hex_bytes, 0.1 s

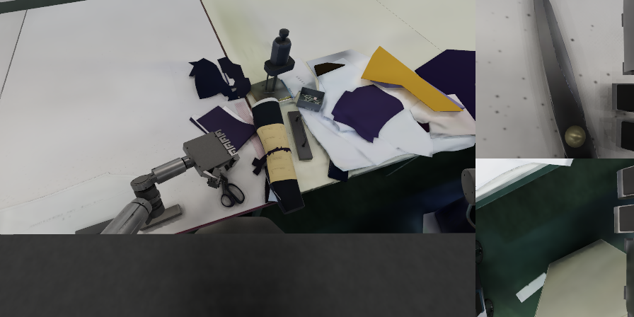R 800 499 344, -40 91 8, -51 -30 81, 64, tips -107 -38 151, -135 -104 151, -114 -126 153, -51 -80 41, -35 -101 41. L -80 730 335, -16 98 -8, 22 11 97, 64, tips -109 48 147, -130 113 147, -108 133 150, -47 84 40, -29 103 41. Base. Head 0 61. Camera 763, -1 88 48, 100 1 0

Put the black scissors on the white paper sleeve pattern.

8008008008008008009ED8008008008008008008008008008008008008008008007F98127F57EB7E7814A40800800800800800800800800800800800800800800800800800800800800
